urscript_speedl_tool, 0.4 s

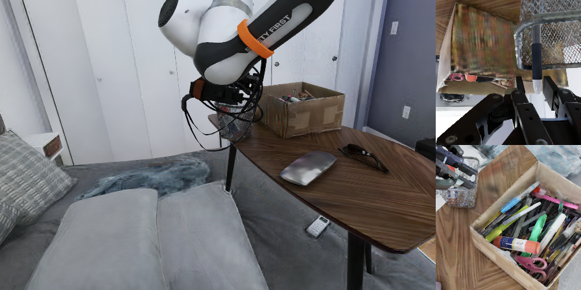R 91 178 761, 53 61 59, -74 0 67, 28. Camera 313, -2 41 91, 100 5 0

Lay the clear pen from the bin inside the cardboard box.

speedl(in_tool([0.000, 0.001, -0.001, 0.00, 0.00, 0.00]), a=5)
rq_move(174)
